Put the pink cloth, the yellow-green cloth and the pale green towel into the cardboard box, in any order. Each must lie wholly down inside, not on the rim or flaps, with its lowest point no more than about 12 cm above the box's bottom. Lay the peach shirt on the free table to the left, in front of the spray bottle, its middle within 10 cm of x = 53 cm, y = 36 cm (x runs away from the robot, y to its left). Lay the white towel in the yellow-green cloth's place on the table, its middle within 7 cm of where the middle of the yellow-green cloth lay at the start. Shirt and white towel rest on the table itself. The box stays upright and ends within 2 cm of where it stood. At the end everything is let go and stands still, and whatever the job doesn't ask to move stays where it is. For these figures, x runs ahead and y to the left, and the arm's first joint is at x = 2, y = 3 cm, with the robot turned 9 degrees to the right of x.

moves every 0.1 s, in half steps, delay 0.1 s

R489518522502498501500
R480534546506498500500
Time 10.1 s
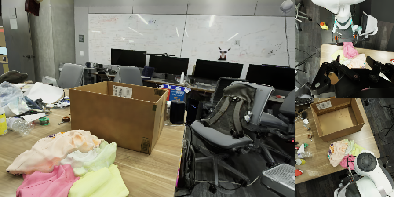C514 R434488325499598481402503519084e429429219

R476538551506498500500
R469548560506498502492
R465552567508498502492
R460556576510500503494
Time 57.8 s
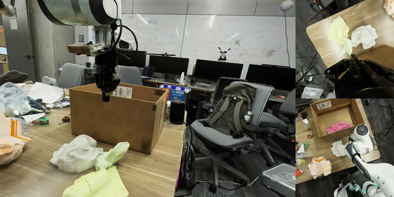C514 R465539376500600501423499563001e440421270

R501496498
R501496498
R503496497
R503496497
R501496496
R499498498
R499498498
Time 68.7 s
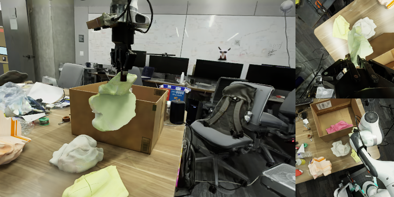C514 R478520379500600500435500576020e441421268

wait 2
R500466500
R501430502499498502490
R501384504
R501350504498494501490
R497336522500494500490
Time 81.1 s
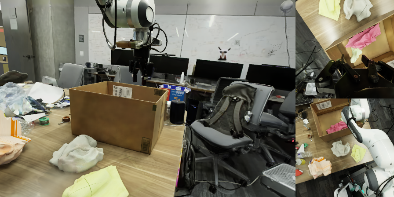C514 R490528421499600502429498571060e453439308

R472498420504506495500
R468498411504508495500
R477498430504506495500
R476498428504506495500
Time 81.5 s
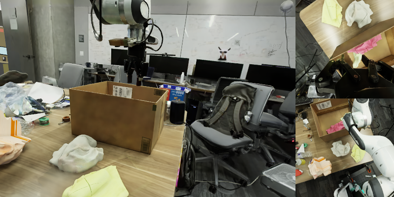C514 R485528410498600500431498572060e450432298

R474498425504506493500
R470498418504506493500
R480498435504504493500
R478498433504504493500
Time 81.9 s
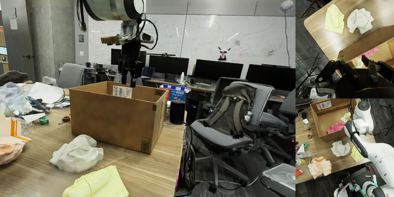C514 R480528398497600499432499574060e447427289

R477502430506506493500
R473508423506506493500
R481506440506504493500
R481514440506504493500
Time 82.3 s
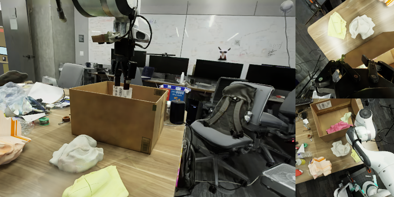C514 R476529387497600498434499575060e444423280

R481522440507504492500
R477532432507504492500
R484524449507504492500
R483532453506504493500
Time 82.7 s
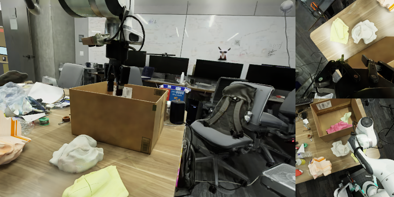C514 R471534376497600497435500576060e442421272

R484540456506504493500
R483554453506502493500
R489544467506502493500
R489550474507502492500
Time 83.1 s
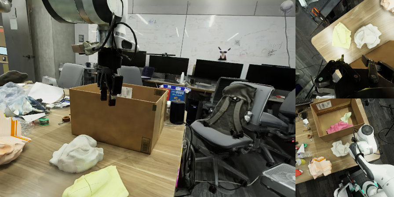C514 R468541367496600496436501577060e440420267

R492556479509502492500
R490568478509500492500
R494554486508500494500
R495560490506500493500
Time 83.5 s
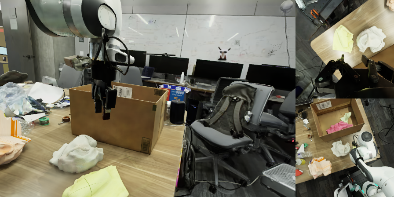C514 R465550361497600497437501577060e440420266

R495566494506500493500
R493580494506500493500
R496568501506500493500
R496572501506500495500
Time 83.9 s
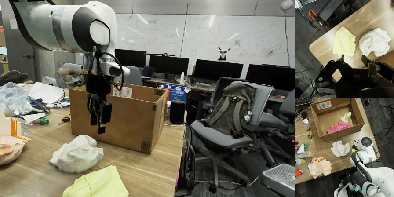C514 R464560356497600497437501577060e441421268

R497570503506500495500
R496568505506500495500
R498562506506500495500
R498548512506500495500
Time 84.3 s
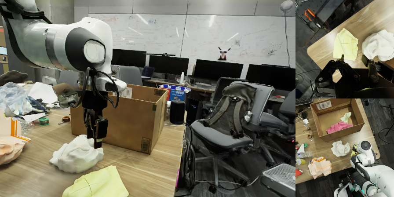C514 R462569352498600497437501578060e442422273

R500540515506500495500
R501532519506500495500
R501528519506498495500
R501526519506498495500
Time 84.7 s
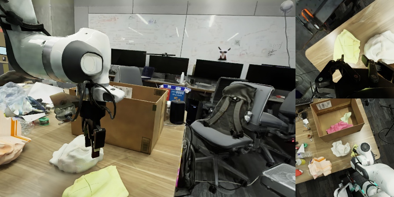C514 R462575350498600497437501578060e443423278

R501524519506498495500
R501524519506500495500
R501524519506500495500
R500522521506500495500
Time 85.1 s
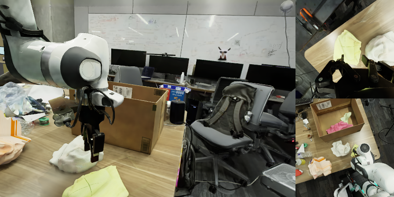C514 R461578349498600497437501578060e444423280

R499516523507498496500
R501510525507498496500
R501506525507498498500
R503504526505498497500
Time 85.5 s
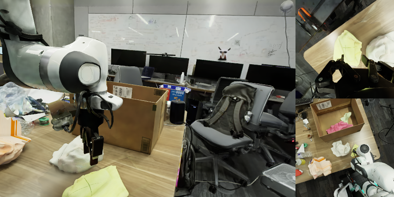C514 R461580349498600497437501578060e444424282

R503504526505498497500
R502504521
R503504518
R502502513
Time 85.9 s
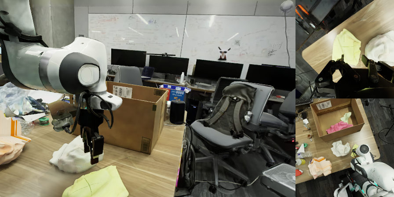C514 R461580350499600499436500577060e444424283

R503502509
R503500505
hold
hold
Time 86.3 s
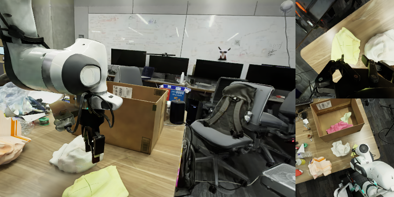C514 R461581352500600499436500577060e444425285

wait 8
R499526498
R499552498
R499582498
R500602500
R501588502
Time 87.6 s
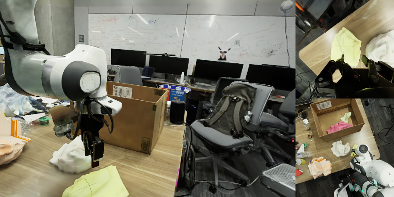C514 R461586351499600499436500577060e445427289

R502584507
R505576512
R504566514
R505558512
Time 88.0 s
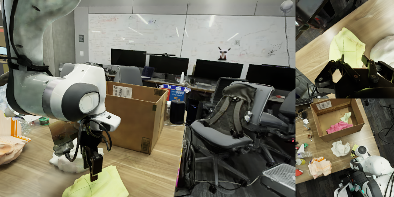C514 R460597350499600498436501577060e448433300

R505550512
R505544512
R505532510502500499460
R505522510502500499460
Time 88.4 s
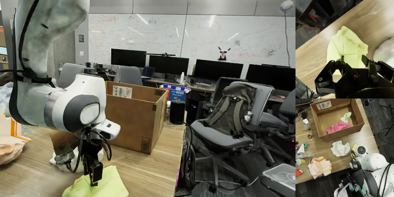C514 R460603350499600498436501577058e450437306

R505514510502500499460
R506508508502500499460
R504506507502500499465
R503506503502500499471
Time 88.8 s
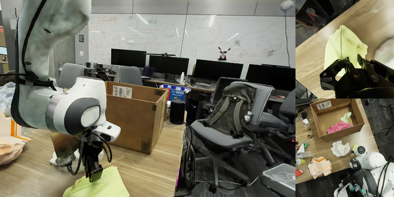C514 R461605351499600498436501577030e450439308

R503506503502500499471
R503506503502500499471
R502506501
R502506499
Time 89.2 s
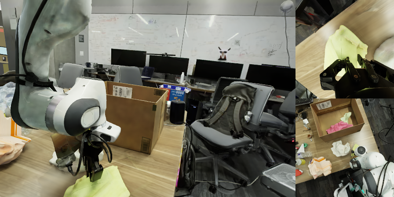C514 R461605352499600500436500577030e450439308

R501506498
R501504496
R501474496
R501444496
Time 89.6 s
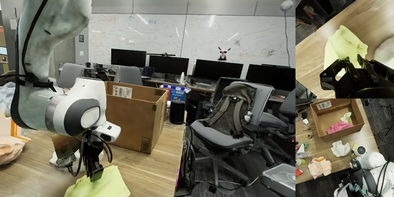C514 R461605352500600500436500577030e450439308

R501400496
R497360495
R495328490
R491356483
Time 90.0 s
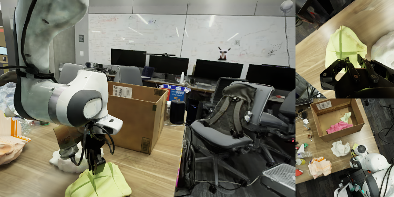C514 R462597354500600500436500577030e448435302

R489352474
R489354467
R490342470
R492332472
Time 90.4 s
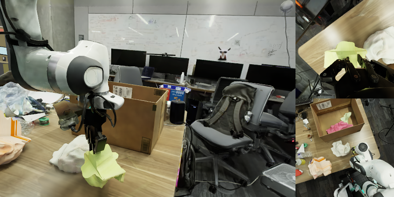C514 R462579355500600500436500577029e444425284

R490330472
R490348472
R489368474
R490410476
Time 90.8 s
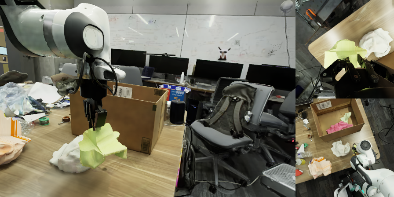C514 R462559355500600500437500577029e440420265

R492444479
R491470481
R493482481
R494486486
